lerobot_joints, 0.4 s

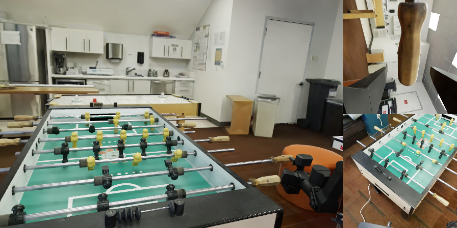R joints -54 168 98 79 -7 -86, 405 -516 66, 68 -72 17, -15 9 98, 56. Camera 237 582 489, 59 -77 -22, -78 -62 6
{"j1.pos": -53.6, "j2.pos": 167.7, "j3.pos": 98.2, "j4.pos": 79.2, "j5.pos": -6.9, "j6.pos": -86.0, "grip.pos": 65}

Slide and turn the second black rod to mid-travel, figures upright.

{"j1.pos": -53.1, "j2.pos": 171.8, "j3.pos": 112.5, "j4.pos": 69.9, "j5.pos": -6.6, "j6.pos": -86.2, "grip.pos": 49}
